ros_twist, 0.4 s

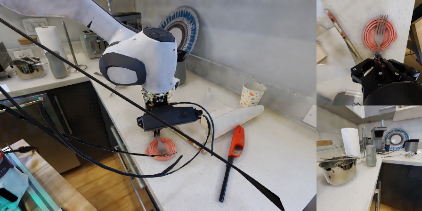R 401 -363 16, 11 13 -98, -75 66 0, 10. Camera 71 -605 410, 68 47 -56, 56 -83 -2

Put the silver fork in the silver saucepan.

twist: {linear: {x: -0.001, y: 0.038, z: 0.102}, angular: {x: 0.00, y: -0.01, z: 0.00}}
gripper: {position: 0.000}
